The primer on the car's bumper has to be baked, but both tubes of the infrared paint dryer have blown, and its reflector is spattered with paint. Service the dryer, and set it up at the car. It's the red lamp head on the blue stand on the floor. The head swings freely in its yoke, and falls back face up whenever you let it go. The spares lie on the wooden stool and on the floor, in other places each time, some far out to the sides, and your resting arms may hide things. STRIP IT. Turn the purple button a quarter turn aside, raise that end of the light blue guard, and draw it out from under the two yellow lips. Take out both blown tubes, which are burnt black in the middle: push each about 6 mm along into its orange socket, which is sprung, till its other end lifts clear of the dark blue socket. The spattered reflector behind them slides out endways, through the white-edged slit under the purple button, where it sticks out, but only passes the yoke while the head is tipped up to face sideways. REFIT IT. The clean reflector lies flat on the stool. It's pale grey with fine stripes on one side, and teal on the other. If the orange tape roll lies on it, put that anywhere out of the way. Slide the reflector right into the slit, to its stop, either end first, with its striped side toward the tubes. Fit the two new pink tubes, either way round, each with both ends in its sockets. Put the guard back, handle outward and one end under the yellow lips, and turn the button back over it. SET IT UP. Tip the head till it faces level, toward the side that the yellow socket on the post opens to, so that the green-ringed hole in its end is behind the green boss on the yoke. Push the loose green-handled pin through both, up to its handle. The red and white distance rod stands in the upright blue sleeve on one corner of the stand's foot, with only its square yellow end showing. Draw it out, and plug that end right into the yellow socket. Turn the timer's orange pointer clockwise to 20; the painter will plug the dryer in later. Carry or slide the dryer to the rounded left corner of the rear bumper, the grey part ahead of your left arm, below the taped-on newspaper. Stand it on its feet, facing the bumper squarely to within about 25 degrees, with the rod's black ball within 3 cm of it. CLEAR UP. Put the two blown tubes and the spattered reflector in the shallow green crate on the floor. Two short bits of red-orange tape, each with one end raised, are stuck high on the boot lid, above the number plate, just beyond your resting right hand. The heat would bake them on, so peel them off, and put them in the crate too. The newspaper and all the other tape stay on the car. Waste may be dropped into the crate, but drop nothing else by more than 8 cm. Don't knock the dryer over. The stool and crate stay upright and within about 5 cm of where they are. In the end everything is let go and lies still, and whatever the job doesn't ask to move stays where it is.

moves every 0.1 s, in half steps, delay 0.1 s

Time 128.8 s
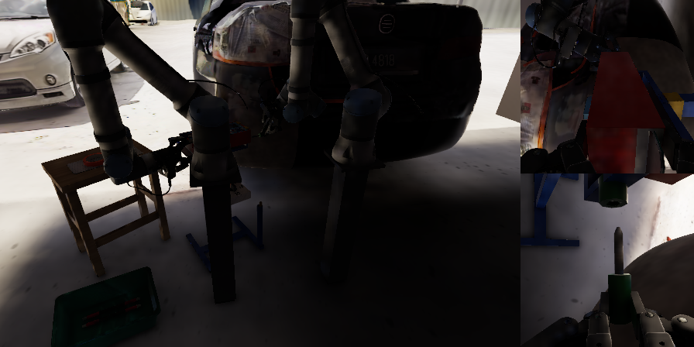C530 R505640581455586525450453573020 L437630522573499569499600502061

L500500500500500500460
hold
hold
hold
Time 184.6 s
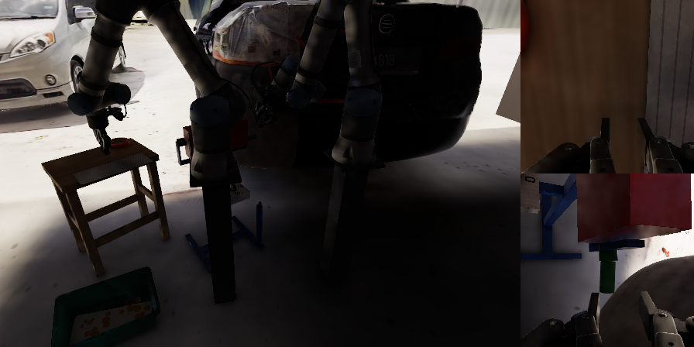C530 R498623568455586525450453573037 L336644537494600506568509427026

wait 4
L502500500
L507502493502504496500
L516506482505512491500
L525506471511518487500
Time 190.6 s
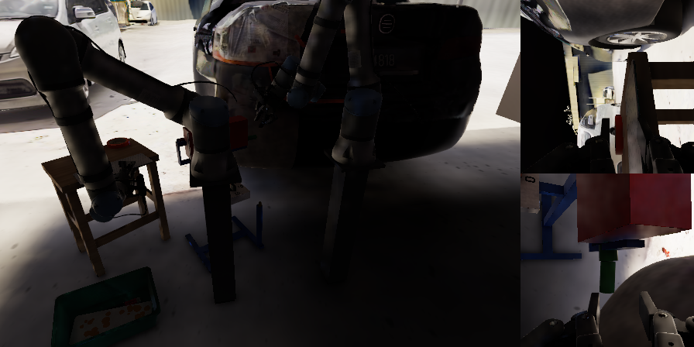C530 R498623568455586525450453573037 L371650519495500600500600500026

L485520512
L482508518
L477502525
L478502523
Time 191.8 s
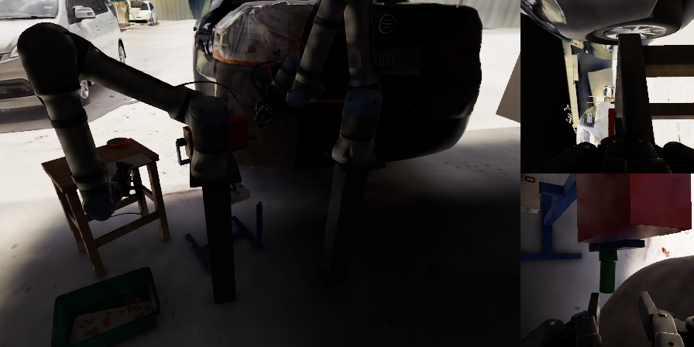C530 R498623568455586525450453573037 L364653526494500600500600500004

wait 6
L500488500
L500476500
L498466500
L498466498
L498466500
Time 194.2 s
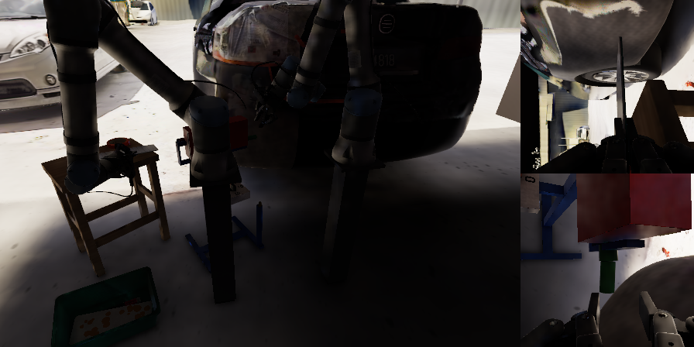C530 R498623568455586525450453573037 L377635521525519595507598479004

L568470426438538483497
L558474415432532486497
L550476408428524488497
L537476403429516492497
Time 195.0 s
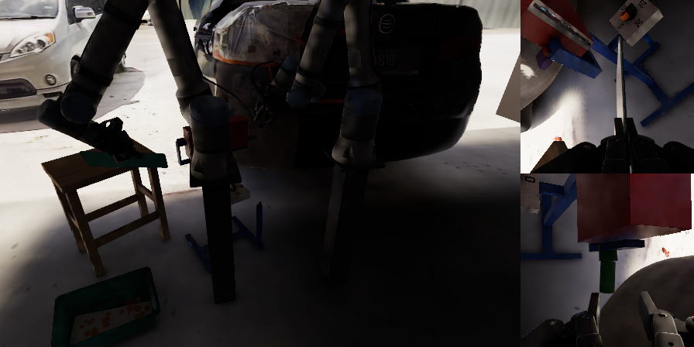C530 R498623568455586525450453573037 L392626492550570550506555417004

L504494483488498499497
L502500496
hold
hold
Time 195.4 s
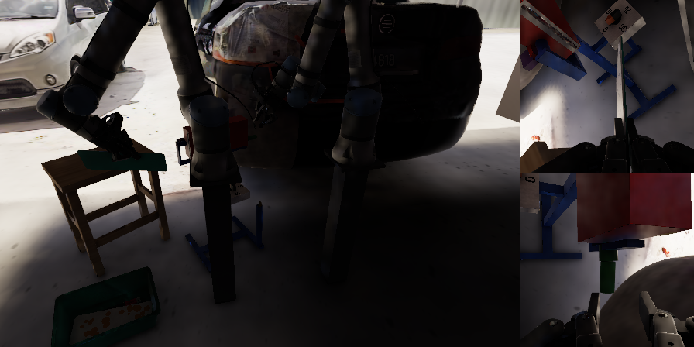C530 R498623568455586525450453573037 L393625488550575544506547412004

hold
L500498502
L505496509494494497497
L514494520487486491497
L522492534480478486497
L529490541478472482497
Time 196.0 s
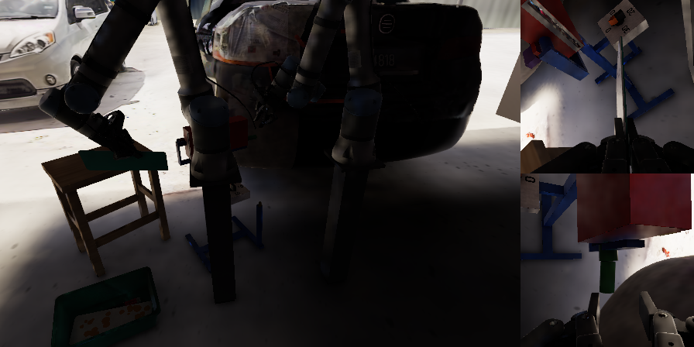C530 R498623568455586525450453573037 L394624490550575543513543410004

L533488544476468481497
L540486546473466479497
L542486545471466479497
L542488545472468481497
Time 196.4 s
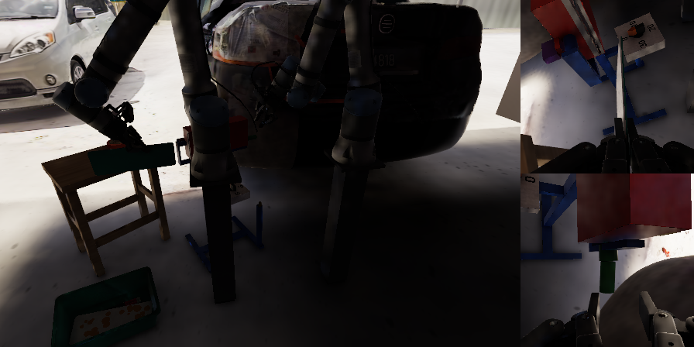C530 R498623568455586525450453573037 L400622498551575541535526410004

L539492540474470483497
L534494534478474486497
L527494525482478488497
L518496516489486493497
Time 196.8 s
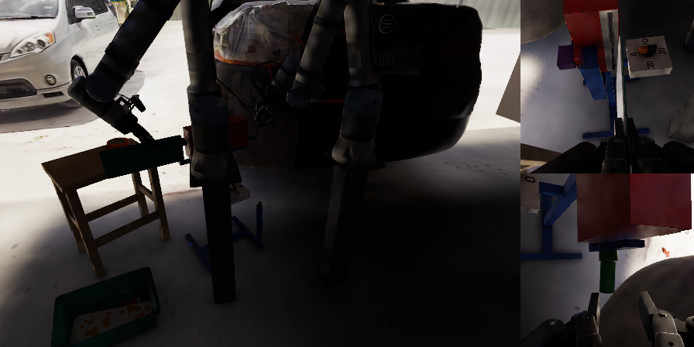C530 R498623568455586525450453573037 L407621505552576538552507415004

L509498507496494496497
L504500504
hold
hold
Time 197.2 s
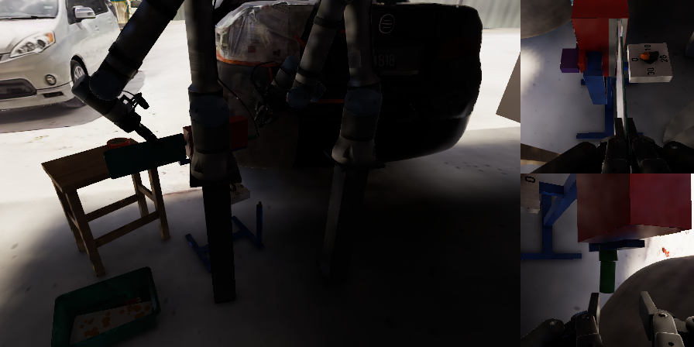C530 R498623568455586525450453573037 L409620506552576538556503417004

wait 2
L502500504
L505500505
L507498505
L509498505
L506498503
L502500504
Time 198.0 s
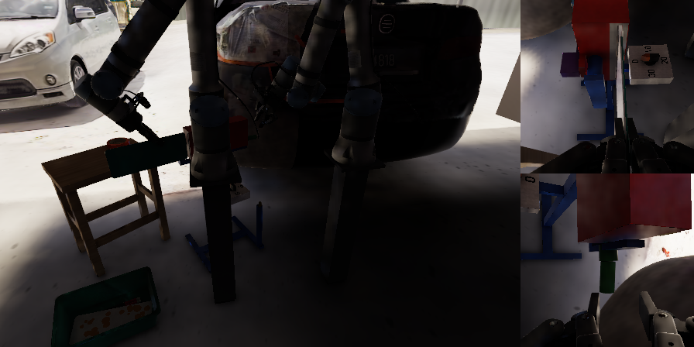C530 R498623568455586525450453573037 L410620507552576538556503417004

L502500504
L507500505
L509500505
L509500505
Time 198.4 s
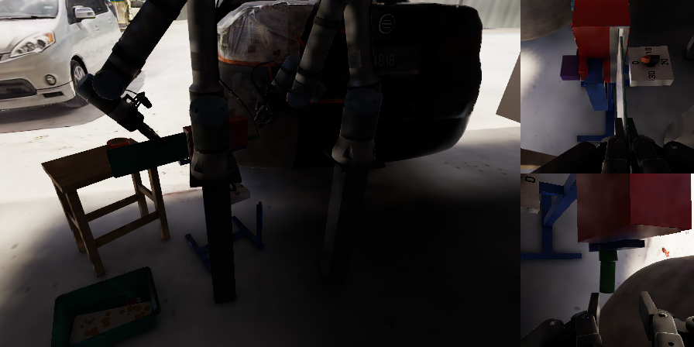C530 R498623568455586525450453573037 L411620508552576538556503417004

L509500507
L509500507
L513500509
L515500510
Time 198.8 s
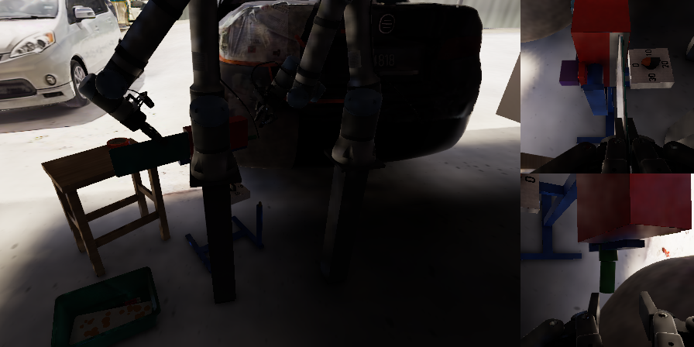C530 R498623568455586525450453573037 L412620509552576538556503417004

L520500512
L520500514
L522500514
L522500516
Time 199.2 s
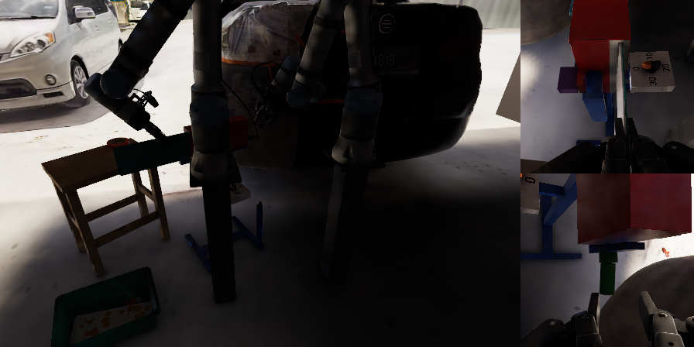C530 R498623568455586525450453573037 L415620511552576538556503417004

L522500514
L520500514
L520500514
L520500516
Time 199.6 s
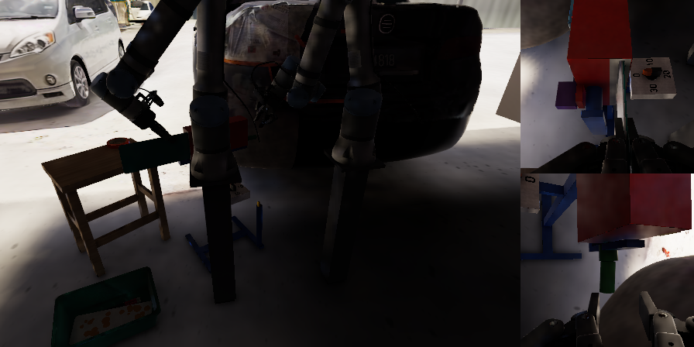C530 R498623568455586525450453573037 L419620513552576538556503417004

L522500514
L520500514
L522500514
L520500514
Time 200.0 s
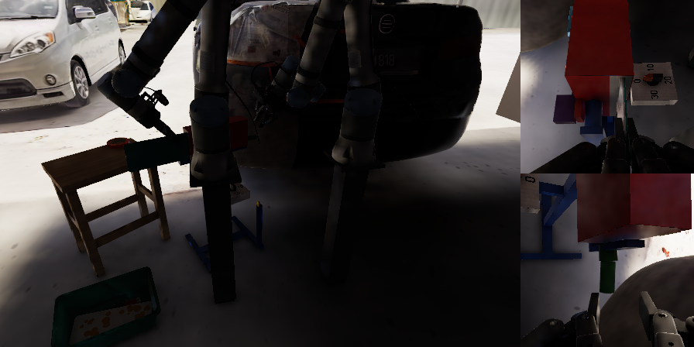C530 R498623568455586525450453573037 L423620516552576538556503417004

L515500508
L507500505
hold
L502500502500500502514
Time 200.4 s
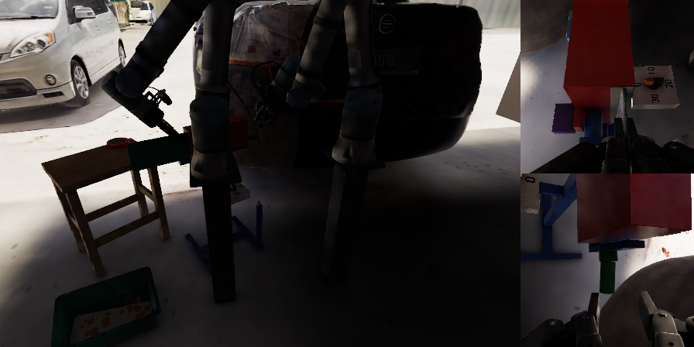C530 R498623568455586525450453573037 L425620517552577538556503417004

L500500500500500502510
L500500500500500500511
hold
hold
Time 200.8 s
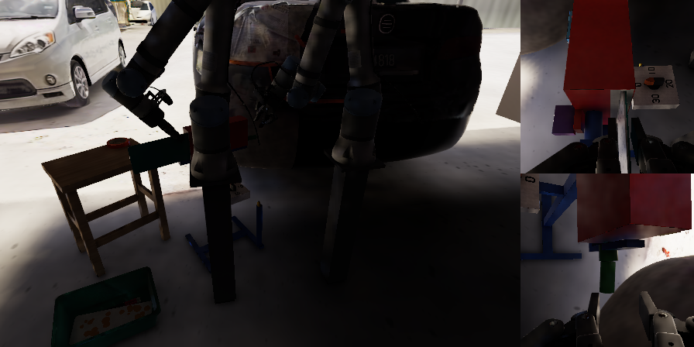C530 R498623568455586525450453573037 L425620517552577538556504417015

hold
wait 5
L500488500
L500476500
L500466500
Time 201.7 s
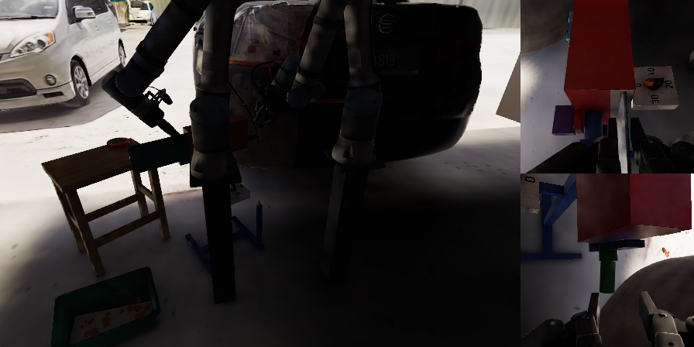C530 R498623568455586525450453573037 L425618517552577538556503417014

L500466500
L498466500
L498466500
L498478500
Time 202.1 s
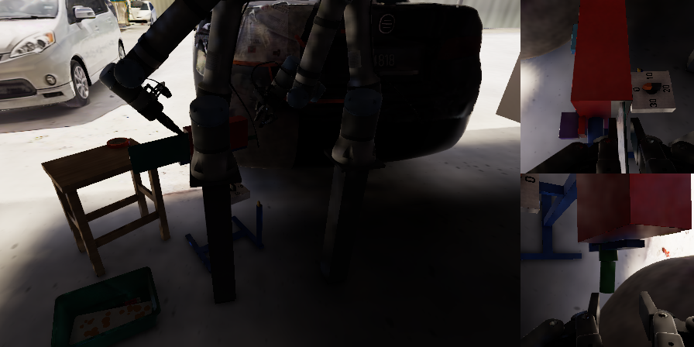C530 R498623568455586525450453573037 L425613517552577538556503417014

L500490500
hold
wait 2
L440502469495500511500
L314504391480500535500
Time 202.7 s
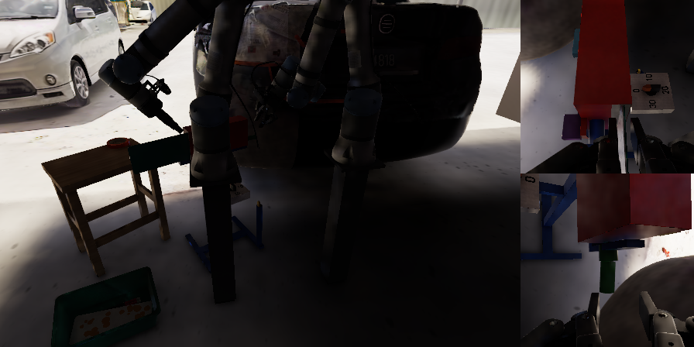C530 R498623568455586525450453573037 L424611517551577537556503417014

L203500303464498555500
L280498344472498539500
L355496380479496525500
L450500455493498509500
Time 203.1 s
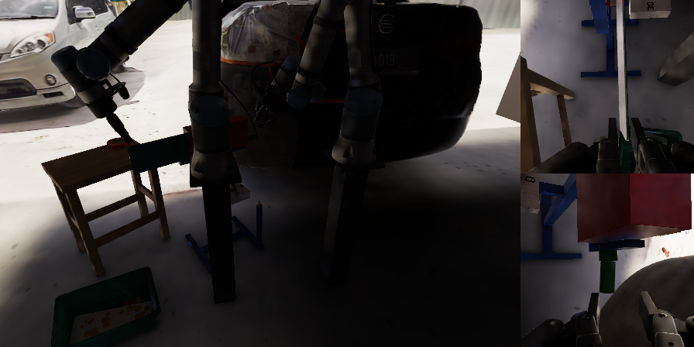C530 R498623568455586525450453573037 L386611491530592524556504417014

L457498463493498509500
hold
hold
hold
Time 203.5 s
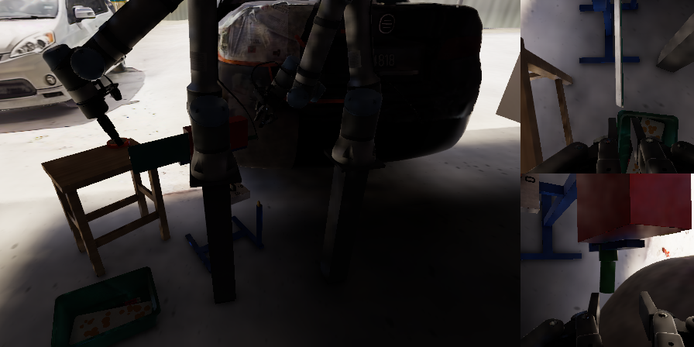C530 R498623568455586525450453573037 L380611486526594521556503417014

hold
L500512500500500500486
L500524500500500500486
L500534500500500498486
L500534502
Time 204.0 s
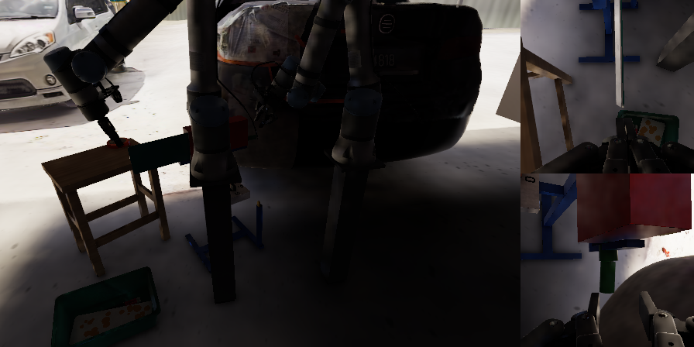C530 R498623568455586525450453573037 L380614486526594521556503417000

L498534502
L500534500
L500534500
L500534500
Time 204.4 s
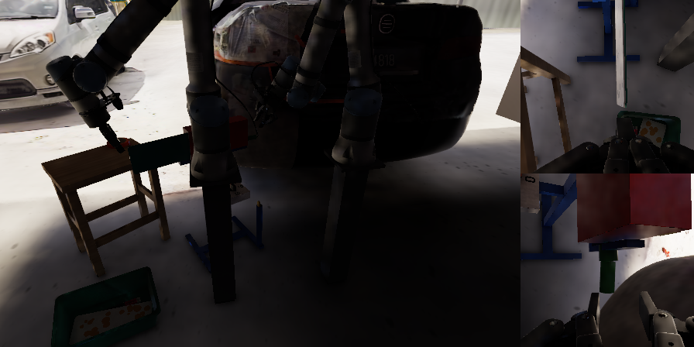C530 R498623568455586525450453573037 L380619486527594521556503417000

L504524504
L509516507
L513506509
L513502511
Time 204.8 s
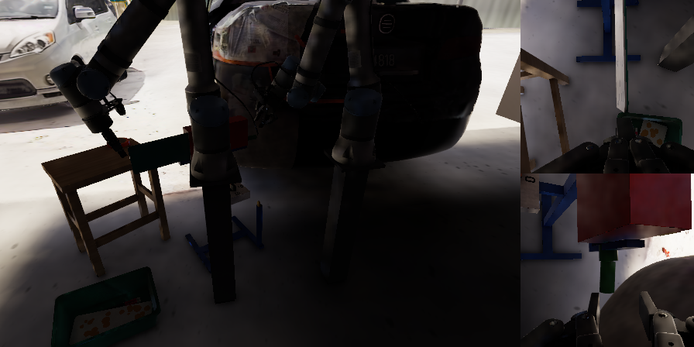C530 R498623568455586525450453573037 L381624487527594521556503417000

L515498510
L518500512
L520500516
L524500519
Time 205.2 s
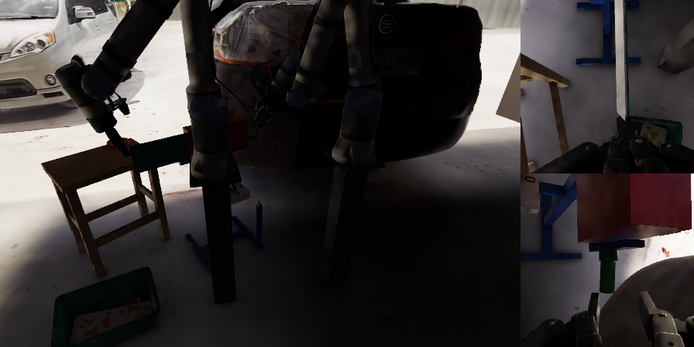C530 R498623568455586525450453573037 L384624489527594521556502417000

L526498519
L526500519
L526500519
L526500519
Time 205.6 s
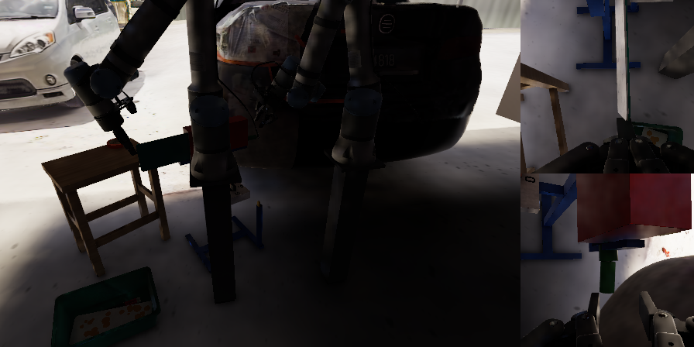C530 R498623568455586525450453573037 L389624493527594521556502417000

L526498519
L526498517
L518500512
L515500510
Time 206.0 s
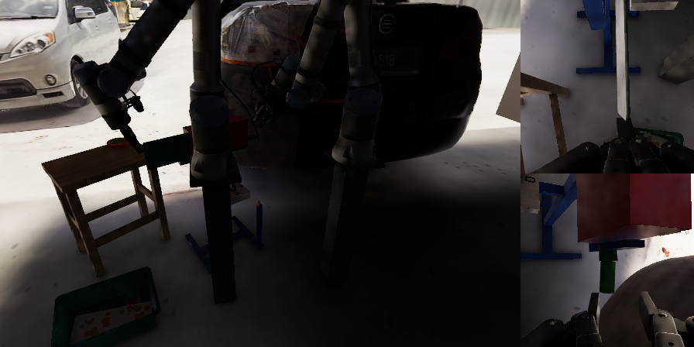C530 R498623568455586525450453573037 L393623495527594521556503417000

L516500512
L518500514
L518500512
L515500510
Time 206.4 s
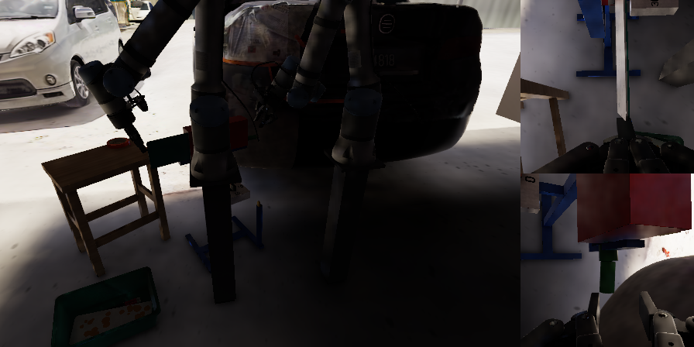C530 R498623568455586525450453573037 L395624497527594521556503417000

L515500510
L513500509
L511500509
L509498509
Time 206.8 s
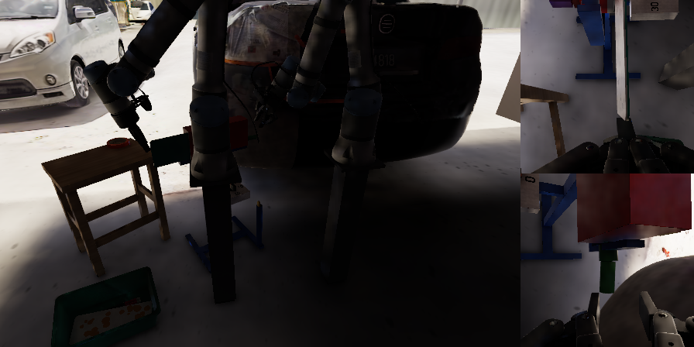C530 R498623568455586525450453573037 L398624499527594521556503417000

L509500509
L509500507
L509500505
L507498505
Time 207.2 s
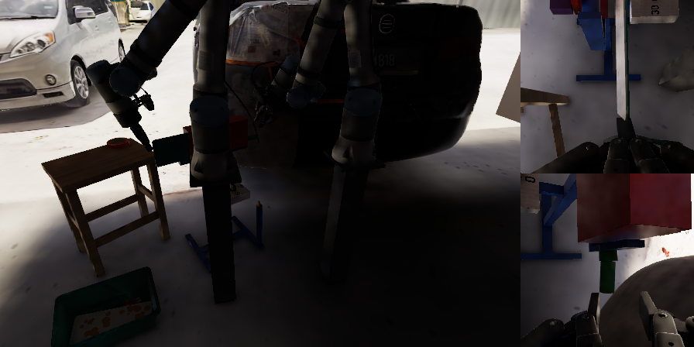C530 R498623568455586525450453573037 L400624500527594521556503417000

L507500505
L507500505
L506500503
L504500504
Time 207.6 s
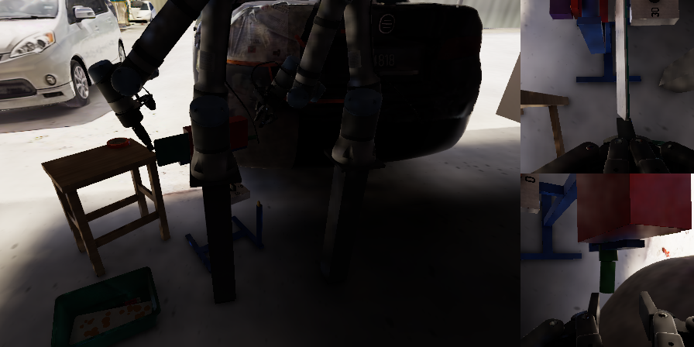C530 R498623568455586525450453573037 L401623501527594521556503417000

L504500504
L504500504
L504500504
L505500505
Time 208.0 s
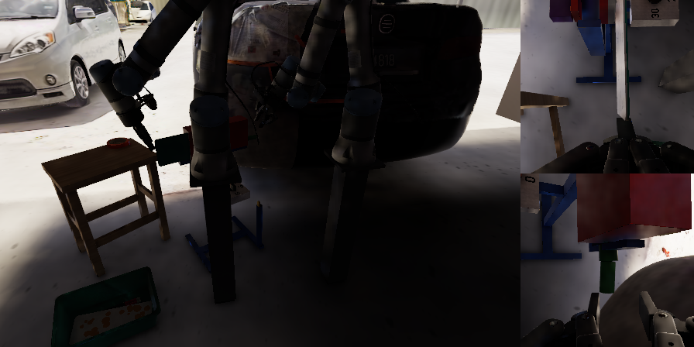C530 R498623568455586525450453573037 L402623501527594521556503417000

L505500505
L504500504
L506500503
L504500504
